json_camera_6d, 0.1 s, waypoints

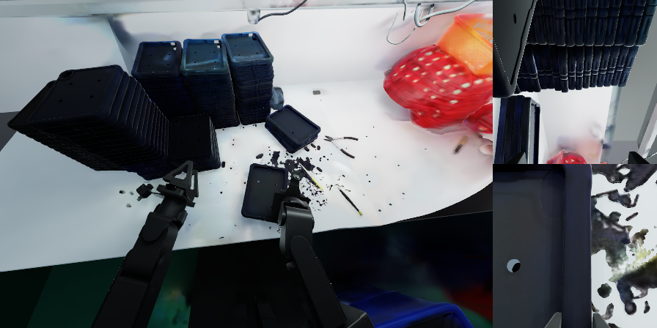R 136 106 543, 10 -18 98, 98 16 -7, 14. L -155 15 439, 24 -84 50, 1 -51 -86, 49. Base. Camera 566, 0 -50 -86
{"right": {"position": [0.136, 0.106, 0.543], "rotation": [0.149, -0.971, -0.189, 0.984, 0.165, -0.073], "gripper": 0.014}, "left": {"position": [-0.155, 0.015, 0.439], "rotation": [-0.972, -0.208, 0.111, 0.011, -0.509, -0.861], "gripper": 0.049}, "base": [0.000, 0.000, 0.000]}

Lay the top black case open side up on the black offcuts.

{"right": {"position": [0.135, 0.114, 0.555], "rotation": [0.149, -0.971, -0.189, 0.984, 0.165, -0.073], "gripper": 0.000}, "left": {"position": [-0.155, 0.014, 0.439], "rotation": [-0.971, -0.212, 0.109, 0.014, -0.508, -0.861], "gripper": 0.050}, "base": [0.000, 0.000, 0.000]}
